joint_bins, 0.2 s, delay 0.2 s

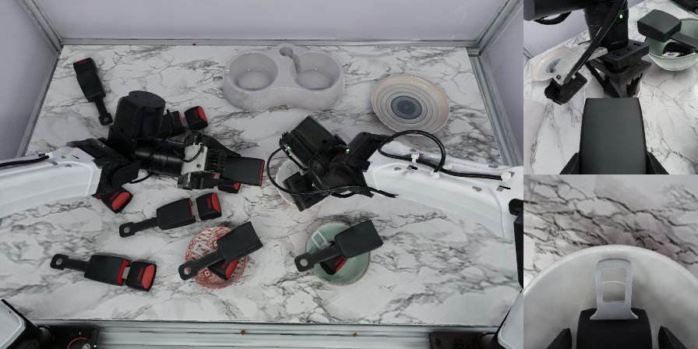R joints 48 114 78 -35 5 13, 307 -85 45, 29 18 -94, 55 -83 1, 64. L joints -31 104 57 8 50 55, 303 62 132, 3 -91 -41, -92 14 -36, 48. Camera 1 -6 720, 44 2 -90, 1 -100 -1

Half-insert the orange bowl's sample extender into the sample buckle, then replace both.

128 128 128 128 127 128 60 128 128 128 128 128 128 10
